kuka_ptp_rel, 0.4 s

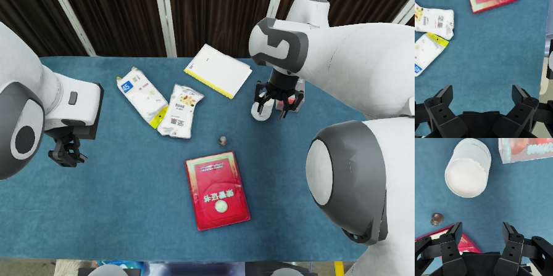R joints 8 25 -7 -110 9 111 -36, 514 -211 121, -41 10 -91, -23 -97 0, 58. L joints -1 -41 0 -153 0 113 45, 337 242 331, 4 0 -100, -100 2 -4, 85. Camera 135 -15 873, 36 0 -93, 2 -100 1

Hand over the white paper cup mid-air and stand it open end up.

R: PTP_REL {A1 -1.54, A2 3.60, A3 -0.75, A4 5.53, A5 6.30, A6 -0.62, A7 10.10}
R: GRIP(57.9)
